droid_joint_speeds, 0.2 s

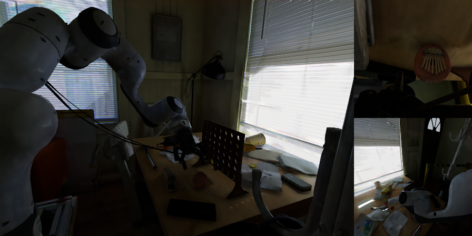R joints 62 45 -35 -102 -13 117 131, 545 181 73, 2 -68 -74, 100 1 1, 88. Camera 188 -392 430, 41 89 -21, 91 -42 2

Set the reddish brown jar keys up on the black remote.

[0.02, 0.02, -0.03, 0.01, 0.02, 0.01, -0.01, 0.00]
